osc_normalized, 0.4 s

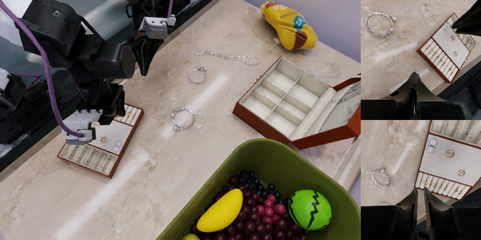R 251 -150 111, 29 -13 -95, -80 -57 -17, 11. L 198 -7 100, 63 -56 -53, -42 -83 37, 0. Camera 543 -255 622, -30 34 -89, 75 66 0

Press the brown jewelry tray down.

[-0.056, 0.101, -0.082, 0.091, 0.164, -0.129, 0.76, -0.141, -0.224, -0.093, -0.025, 0.070, -0.057, 1.00]
